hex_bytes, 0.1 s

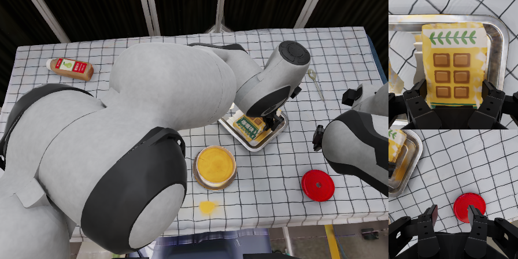R 349 618 195, 0 100 0, 94 0 -33, 46. L 202 738 338, -1 100 0, 66 1 -75, 73. Camera 779, 0 93 38, 100 0 0

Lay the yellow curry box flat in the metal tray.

8008008008008008007427FE7FF8188008008009C7
